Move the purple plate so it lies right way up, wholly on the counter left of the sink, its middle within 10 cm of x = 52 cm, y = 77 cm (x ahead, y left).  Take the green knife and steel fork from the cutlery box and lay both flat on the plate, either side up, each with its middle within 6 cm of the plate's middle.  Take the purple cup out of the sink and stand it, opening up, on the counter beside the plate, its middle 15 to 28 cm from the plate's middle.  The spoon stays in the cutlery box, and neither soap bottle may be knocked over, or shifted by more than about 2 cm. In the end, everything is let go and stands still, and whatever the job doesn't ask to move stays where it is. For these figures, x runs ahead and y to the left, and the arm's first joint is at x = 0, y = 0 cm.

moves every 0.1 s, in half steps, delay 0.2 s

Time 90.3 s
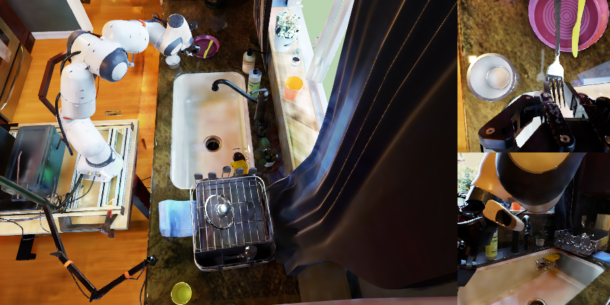C563 R450798553505592539600498492025e388689439

R541564587505510502490
R539548562504508500490
R537536545504506498490
R534524529502506499490
R530516520502506499490
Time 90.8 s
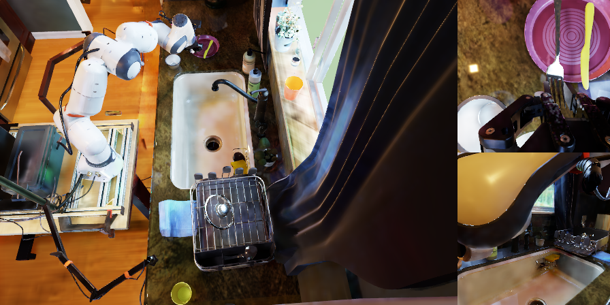C563 R451809569505592540599500488025e393702451

R527510512503506501490
R524510510503506501490
R523510508501506502490
R522512506501506502490
R519512505
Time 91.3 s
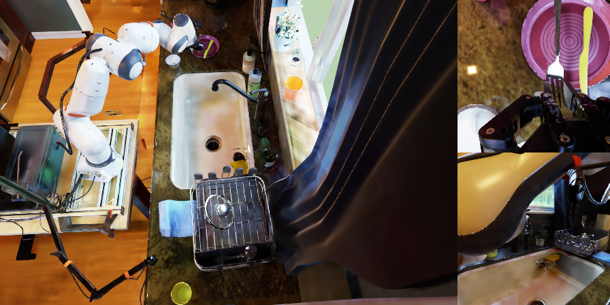C563 R453810571505591540599500487025e394704453

R512510503
R506506504
hold
R498496501
R495496498
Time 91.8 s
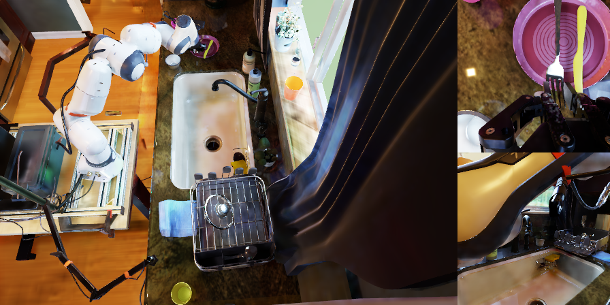C563 R456812572506591541599500485025e395707454

R495496498
R494498496
R495498498
R495498498
R497496497
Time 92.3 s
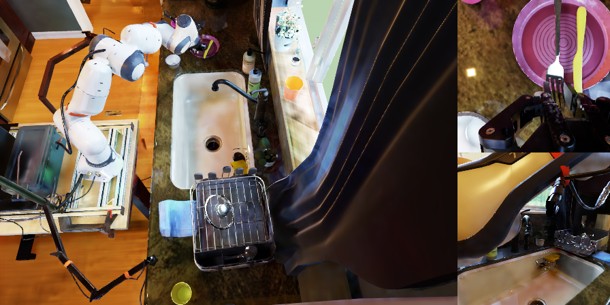C563 R456812572506591540599500485025e396707454

R497496497
R498496496
R498496496
R498498496
R498502496
R498510496
R498516496
R498524496
R498530496
R500534500
R503534501e494516518
R504530505e494514518
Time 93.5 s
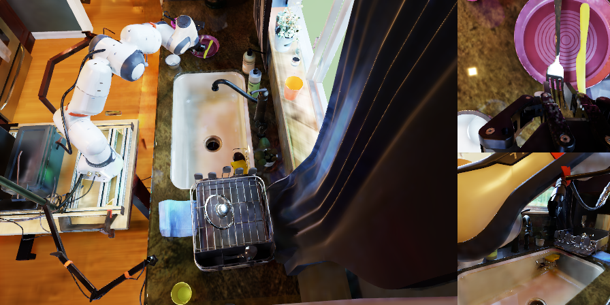C563 R455814571505592540599501485025e395707455

R507524506
R506518508504496494490
R509514507504496494490
R511514506504496494514
R511512506504496494513
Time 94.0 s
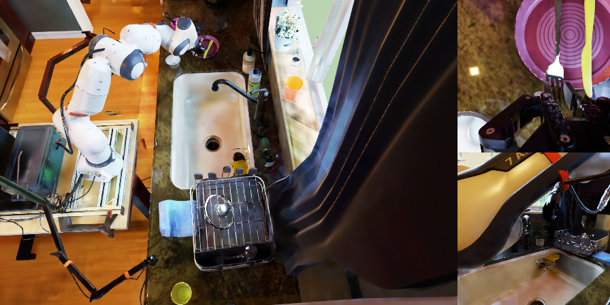C563 R454816571504592539599503483025e395708456

R509512507504496494513
R507514506502496495507
R503506503
R502496499
R500476496
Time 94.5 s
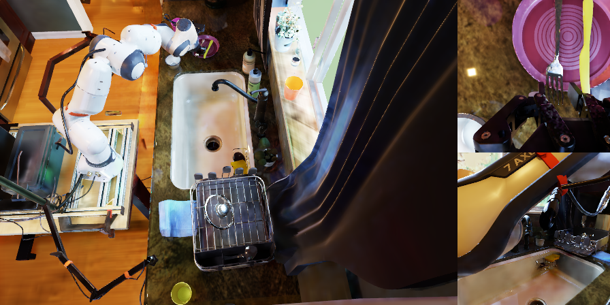C563 R455818571506591540599500485038e395708456

R500458489
R497432482500500500507
R495412474501500502507
R488394462499500503519
R485384450495500504514e457418451
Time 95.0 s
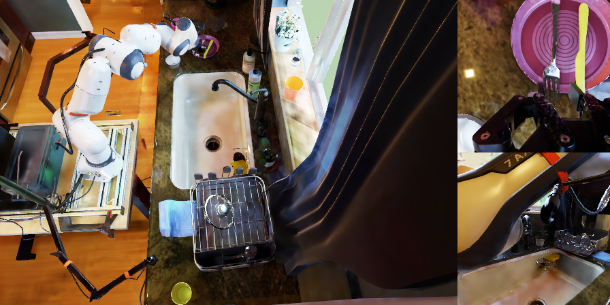C563 R456812572508590542599499485045e393706455

R483384444495498504527e456418447
R480388443493498505518
R475406447493498505526
R475422452493500505519
R478446459495500504514
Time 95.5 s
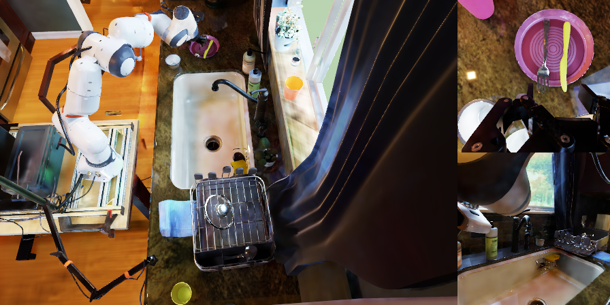C563 R457794568507590543599499485070e389697450

R481464467495500504505
R484480472495500504500
R485490476495500504500
R487494479495500504500
R487494479495500504500
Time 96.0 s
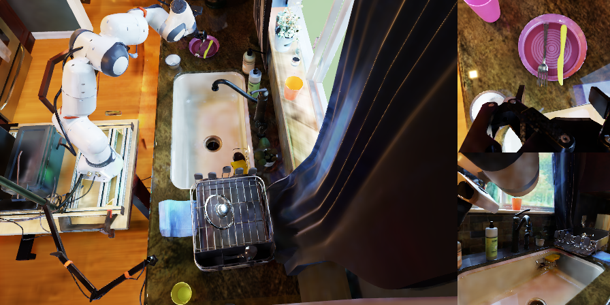C563 R455786565507590543599499485088e386692445

R488492481494500502500
R488492481
R489490485
R493492488
R497496493
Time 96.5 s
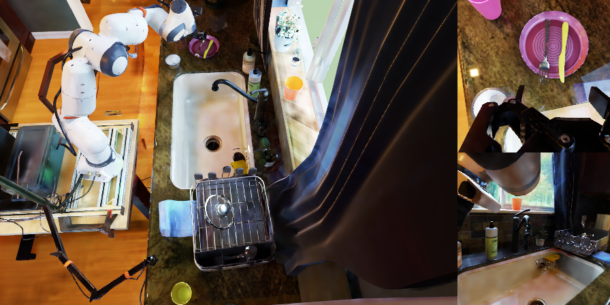C563 R455786564506591542599500485088e386691445

R498500496
R502504499
R503504501
R503504503
R503502503
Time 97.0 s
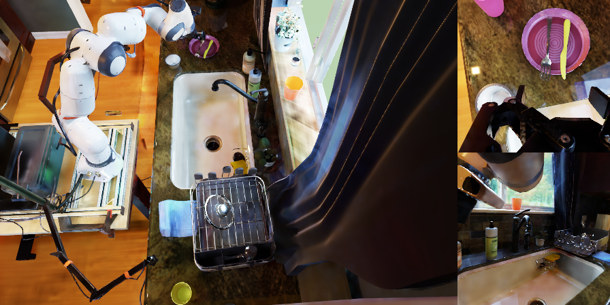C563 R453785562506591541599500486088e385690444

R503502503
R503502503
R503502503
R503502503
R502502504
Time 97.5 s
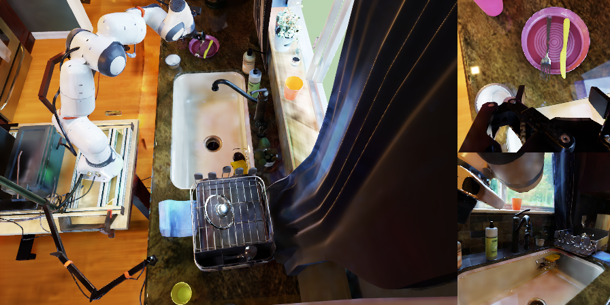C563 R453785562506591540599500485088e385690444

R502502504
R502502504
R502502504
R502500504
R502500504
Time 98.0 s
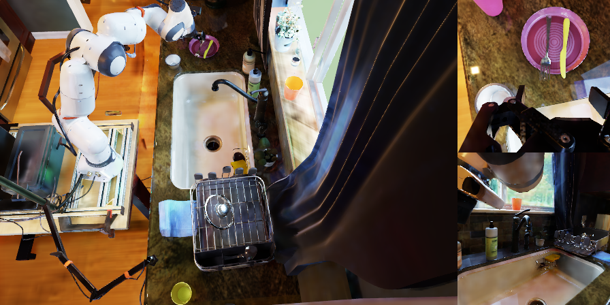C563 R453785562506591540599500485088e385690444

R502500506
R502500506
R502500506
R504498505
R503498503
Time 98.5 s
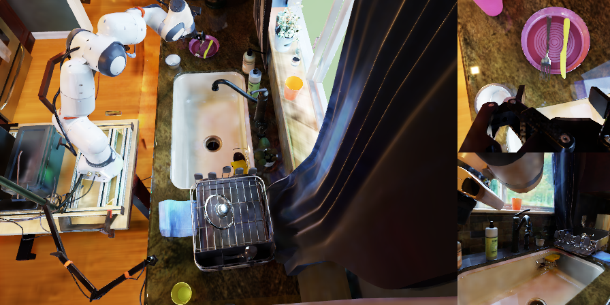C563 R453785562506591540599500485088e385690444

done
